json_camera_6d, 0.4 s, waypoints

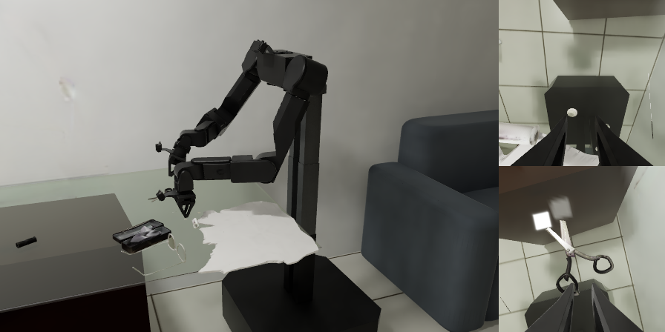R -336 31 1971, -42 87 26, -12 -34 93, 19. L -249 183 1780, 0 94 35, -39 -32 86, 29. Base. Camera 805, 0 -94 -34
{"right": {"position": [-0.336, 0.031, 1.971], "rotation": [-0.900, -0.359, -0.246, -0.122, -0.336, 0.934], "gripper": 0.019}, "left": {"position": [-0.249, 0.183, 1.780], "rotation": [-0.922, 0.133, -0.365, -0.388, -0.322, 0.863], "gripper": 0.029}, "base": [0.000, 0.000, 0.000]}

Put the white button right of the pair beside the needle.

{"right": {"position": [-0.336, 0.031, 1.971], "rotation": [-0.900, -0.360, -0.246, -0.122, -0.335, 0.934], "gripper": 0.019}, "left": {"position": [-0.248, 0.185, 1.786], "rotation": [-0.922, 0.136, -0.362, -0.386, -0.331, 0.861], "gripper": 0.029}, "base": [0.000, 0.000, 0.000]}
